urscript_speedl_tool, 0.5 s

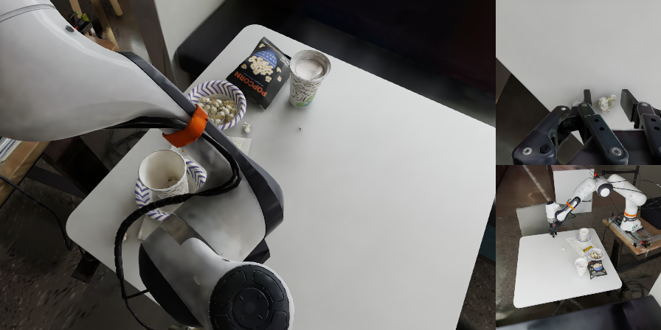R 1 634 18, -1 100 1, 95 1 32, 41. Camera 653, 1 89 46, 100 -1 0

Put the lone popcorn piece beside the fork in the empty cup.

speedl(in_tool([0.000, 0.000, 0.001, 0.00, 0.00, 0.00]), a=5)
rq_move(137)
